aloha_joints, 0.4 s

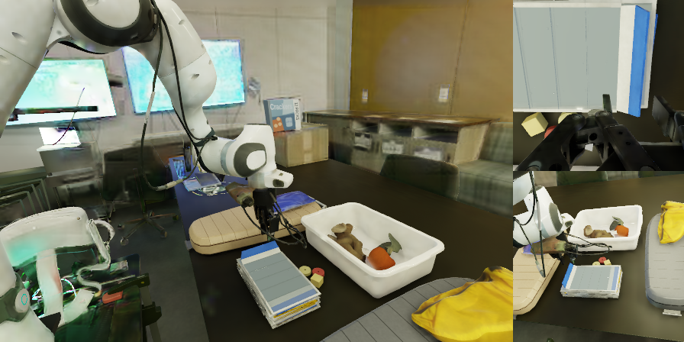R joints 12 36 7 -114 -11 152 26, 572 195 118, 2 -2 -100, -1 100 -2, 45. Camera 299 -452 546, 34 89 -29, 92 -38 -7
[0.209, 0.637, 0.117, -1.997, -0.195, 2.646, 0.449, 0.52]

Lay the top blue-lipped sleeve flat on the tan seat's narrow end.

[0.228, 0.665, 0.121, -2.038, -0.203, 2.708, 0.462, 0.53]
